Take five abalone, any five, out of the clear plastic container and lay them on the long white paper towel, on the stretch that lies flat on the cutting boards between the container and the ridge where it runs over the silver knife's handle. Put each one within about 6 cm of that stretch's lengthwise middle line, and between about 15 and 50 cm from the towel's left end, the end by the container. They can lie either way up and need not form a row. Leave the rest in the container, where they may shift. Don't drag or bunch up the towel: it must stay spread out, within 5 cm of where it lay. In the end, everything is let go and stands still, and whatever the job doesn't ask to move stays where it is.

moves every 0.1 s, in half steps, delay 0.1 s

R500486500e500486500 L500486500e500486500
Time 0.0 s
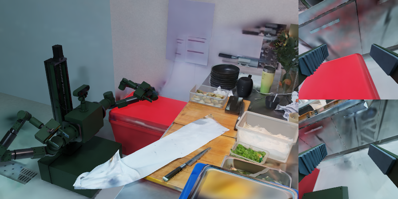C528 R367786640584538460449529419086e258806623 L510798811584536460449530419086e505817880 E500497

R500476500e500472500 L501472502e498470501
R500472500e499466498 L501466502e501464502
R500472500e497462497 L498464501e503462501
R499466498e497458497 L498462501e503458501
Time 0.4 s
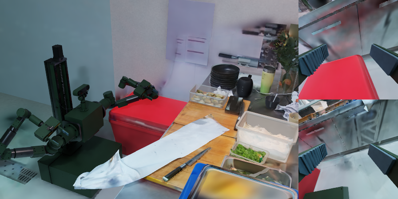C528 R368781641584538460449528419086e259802623 L511793811584536460449529419086e505813880 E500497

R499466498e497460499 L501462502e501460502
R502470499e497460497 L501464502e501462502
R500466500e497456497 L500462500e503458501
R500470500e496458495 L498464501e503458501
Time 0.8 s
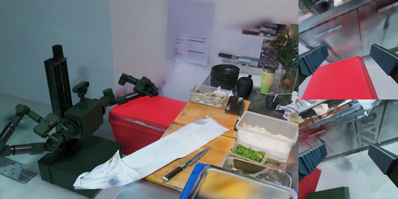C528 R368773641584537460449529419086e259795623 L511786811584536460449529419086e505806880 E500497

R500466500e496456495 L499462503e503458501
R500466500e497456497 L501462502e503460501
R499466498e497458497 L500462500e501458502
R499466498e497460499 L500462500e501460502
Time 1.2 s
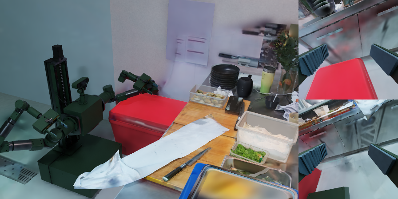C528 R367766640583538460448528419086e259788623 L510779811584536460449530419086e505798880 E500497

R500466500e499462498 L501462502e501462502
R500470500e499460498 L501464502e501462502
R502472499e497460497 L498466501e503460501
R500466500e495456498 L500462500e503458501
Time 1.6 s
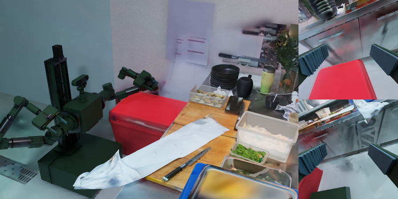C528 R368760641584538460449528419086e259782623 L511772811584536460449530419086e505792880 E500497

R500466500e497458497 L501462502e503458501
R500466500e497458497 L501462502e501460502
R500470500e497460497 L499464503e503460501
R499466498e497458497 L499462503e503458501
